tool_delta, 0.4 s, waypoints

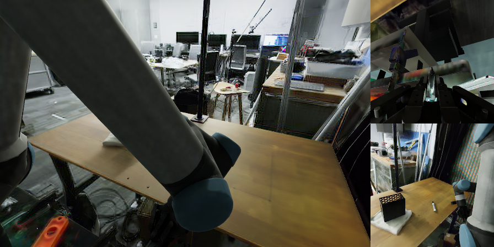R -69 438 241, -57 72 -39, 57 1 -82, 10. Camera 425, 1 44 90, 100 -1 0

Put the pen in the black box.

R473489434500503500490
